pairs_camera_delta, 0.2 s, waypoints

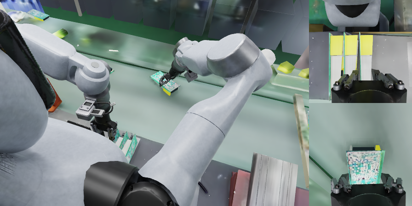R 59 -107 1037, -27 30 91, -78 49 -39, 74. L -178 152 757, -1 77 64, -95 -20 23, 31. Camera 755, 0 -63 -78

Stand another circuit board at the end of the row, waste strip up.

R: position x=-1 y=-3 z=-5 rotation rx=+0.0 ry=-0.3 rz=+0.3 grip=-41 | L: position x=+0 y=-4 z=-5 rotation rx=+0.0 ry=+0.0 rz=-0.1 grip=-1
